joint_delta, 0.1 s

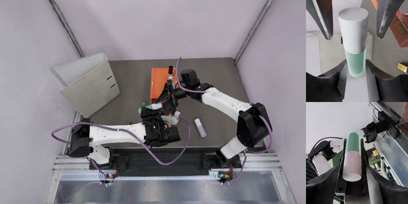R joints 32 90 65 -14 -62 70, 221 24 255, -16 94 -28, -24 -32 -92, 48. L joints -82 87 67 -60 -75 -5, 201 86 240, 96 10 -27, -23 -30 -93, 30. Camera -155 30 924, 51 3 -86, -1 -100 -4

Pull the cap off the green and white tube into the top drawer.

R501500500500500500497 L500500500500500500470
